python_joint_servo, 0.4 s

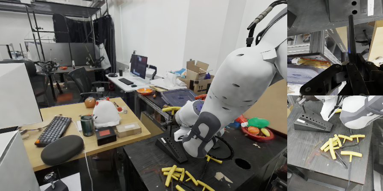R joints 47 71 -36 -112 35 202 33, 686 2 164, 65 -38 -66, 50 87 0, 11. Camera 251 595 618, 71 -60 -36, -64 -77 1
arm.servo_j([0.827, 1.237, -0.624, -1.954, 0.612, 3.529, 0.576])
arm.gripper.move(0.011)

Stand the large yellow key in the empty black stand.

arm.servo_j([0.831, 1.232, -0.624, -1.964, 0.599, 3.530, 0.586])
arm.gripper.move(0.000)
